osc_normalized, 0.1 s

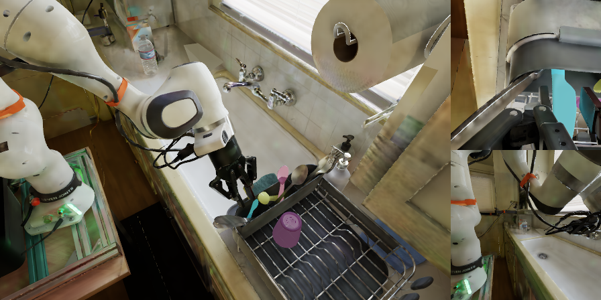R 436 -404 368, 10 -59 -80, 98 19 -1, 31. Camera 226 -662 934, 33 56 -76, 86 -51 0

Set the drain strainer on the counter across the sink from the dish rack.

[0.023, 0.099, -0.016, 0.009, 0.046, 0.118, 0.28]
